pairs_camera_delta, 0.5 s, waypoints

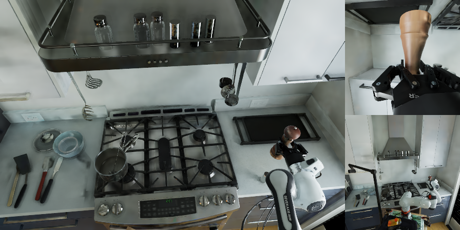R 549 121 1076, 6 -63 78, -100 -5 4, 50. Camera 1196, -1 -65 -76

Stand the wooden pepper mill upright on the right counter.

position x=+140 y=+65 z=+115 rotation rx=+0.0 ry=+4.2 rz=+4.7 grip=-40
